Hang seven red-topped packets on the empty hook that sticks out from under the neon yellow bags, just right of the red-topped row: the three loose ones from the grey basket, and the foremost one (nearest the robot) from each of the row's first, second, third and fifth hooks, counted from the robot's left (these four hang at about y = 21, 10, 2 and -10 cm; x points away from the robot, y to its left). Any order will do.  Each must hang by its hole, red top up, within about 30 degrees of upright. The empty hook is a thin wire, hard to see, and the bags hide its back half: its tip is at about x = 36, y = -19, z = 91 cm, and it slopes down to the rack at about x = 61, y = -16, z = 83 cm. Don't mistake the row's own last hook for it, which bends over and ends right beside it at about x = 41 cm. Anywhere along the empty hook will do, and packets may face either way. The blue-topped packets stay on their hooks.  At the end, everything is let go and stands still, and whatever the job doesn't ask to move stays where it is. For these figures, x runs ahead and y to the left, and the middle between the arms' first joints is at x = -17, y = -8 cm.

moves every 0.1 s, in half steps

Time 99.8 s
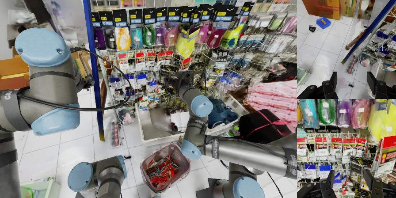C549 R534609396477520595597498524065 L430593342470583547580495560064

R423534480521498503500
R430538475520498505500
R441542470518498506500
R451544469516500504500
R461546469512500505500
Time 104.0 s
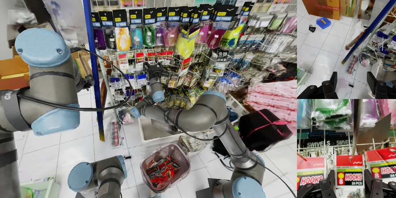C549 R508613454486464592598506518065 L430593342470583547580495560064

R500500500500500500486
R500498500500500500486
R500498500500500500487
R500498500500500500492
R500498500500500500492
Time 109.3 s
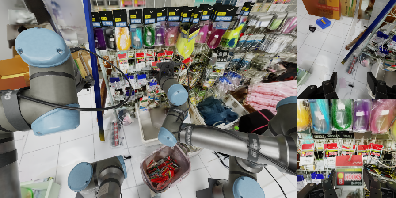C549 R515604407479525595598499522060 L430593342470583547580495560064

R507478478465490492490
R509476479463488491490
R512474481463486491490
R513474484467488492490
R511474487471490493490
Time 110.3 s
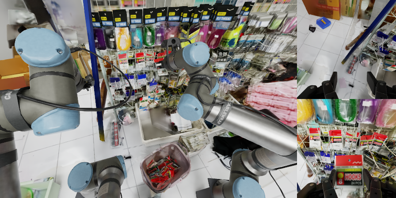C549 R519594400473560576594500533060 L430593342470583547580495560064

R510472489
R509472479
R509474471
R505484478
R502494491
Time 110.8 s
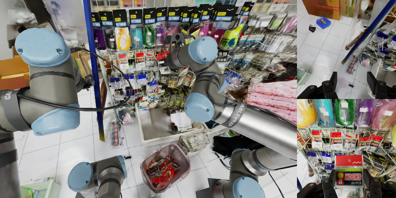C549 R521589396473559576594500533060 L430593342470583547580495560064

hold
hold
R506500500502500501490
R523498500511502501490
R551494499520504505490
R579492494529508507490
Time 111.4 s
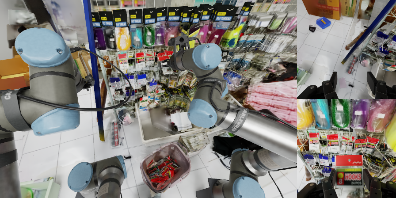C549 R527589396473553581595499532060 L430593342470583547580495560064

R600494489534512510490
R616498485535514510490
R621502480534514510490
R616508477529514509490
R597510477522514507490
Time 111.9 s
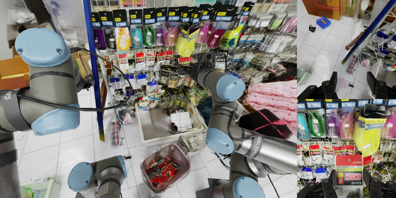C549 R552589393480528594598500521060 L430593342470583547580495560064

R566508483514510505490
R529502493505504503490
R508502498
hold
hold
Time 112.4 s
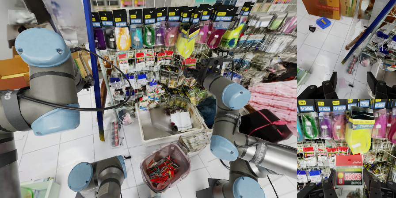C549 R558590391482524595598500518060 L430593342470583547580495560064

hold
R499514519
R496544557
R497558571
R500540548
R500514515
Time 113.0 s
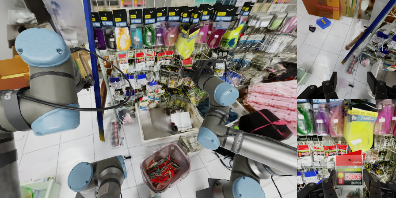C549 R558597401482524595598501518060 L430593342470583547580495560064

hold
hold
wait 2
R500500498500500500515
R501500496500500500515
R501500496500500500515
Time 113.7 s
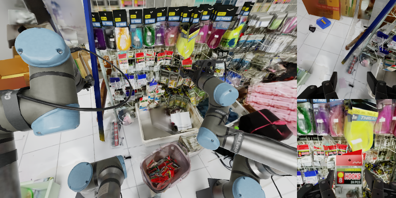C549 R558598400482524595598501518071 L430593342470583547580495560064

R501498498500500500507
hold
hold
hold
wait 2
R498496486
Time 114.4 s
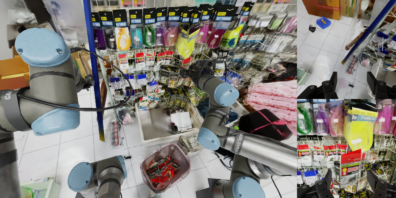C549 R558597400482524595598501518075 L430593342470583547580495560064

R502486450
R508476409498500500500
R519472390
R524476401
R522486432
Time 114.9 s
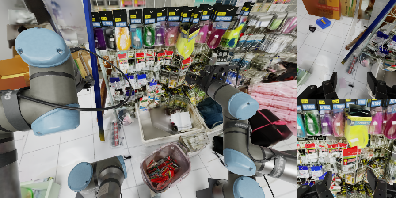C549 R561592381482525595598501518075 L430593342470583547580495560064

R511496470
R502502493
hold
hold
hold
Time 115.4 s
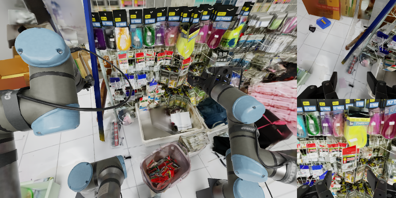C549 R562591379482525595598501518075 L430593342470583547580495560064

hold
hold
hold
hold
hold
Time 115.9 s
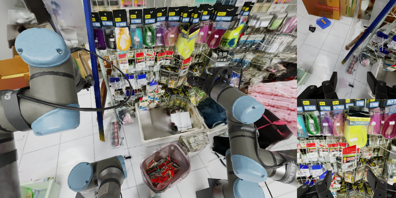C549 R562592379482525595598501518075 L430593342470583547580495560064

hold
hold
hold
hold
hold
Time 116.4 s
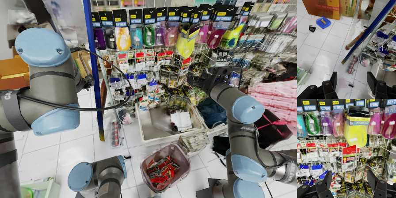C549 R562592379482525595598501518075 L430593342470583547580495560064

done
